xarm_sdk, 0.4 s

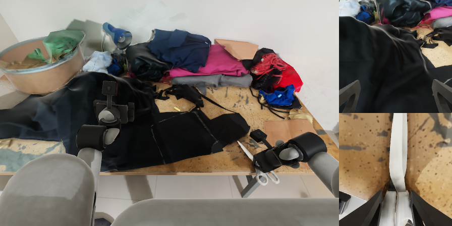R 379 -290 21, 27 11 -96, 39 -92 1, 35. L 536 249 191, 92 -2 -40, -5 -100 -6, 89. Base. Camera 67 59 633, 69 0 -72, 0 -100 0
right.set_servo_cartesian([379.2, -290.1, 21.5, 179.5, -16.9, 23.2])
right.set_gripper_position(326)
left.set_servo_cartesian([535.7, 249.1, 191.3, -171.0, -66.2, -11.3])
left.set_gripper_position(842)
base.move(0.0, 0.0, 0.0)

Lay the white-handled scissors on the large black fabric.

right.set_servo_cartesian([371.5, -268.1, 43.1, 180.8, -17.9, 26.4])
right.set_gripper_position(0)
left.set_servo_cartesian([535.7, 249.1, 191.1, -170.9, -66.2, -11.4])
base.move(0.0, 0.0, -0.1)
